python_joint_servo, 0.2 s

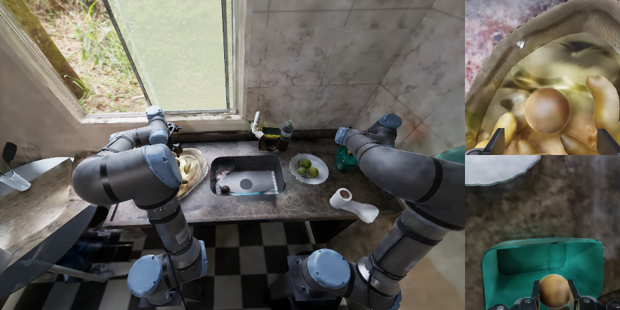R joints -114 -113 -97 -45 94 -105, 571 -684 247, 26 -5 -96, 95 -15 27, 30. L joints -73 -109 -99 -62 90 31, 597 350 236, 0 0 -100, -26 -97 0, 88. Camera -100 15 1060, 64 -2 -77, -3 -100 -1
right.servo_j([-1.982, -1.976, -1.690, -0.781, 1.638, -1.824])
right.gripper.move(0.030)
left.servo_j([-1.281, -1.901, -1.730, -1.086, 1.575, 0.545])
left.gripper.move(0.088)

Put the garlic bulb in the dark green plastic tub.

right.servo_j([-1.978, -1.987, -1.686, -0.775, 1.638, -1.822])
right.gripper.move(0.000)
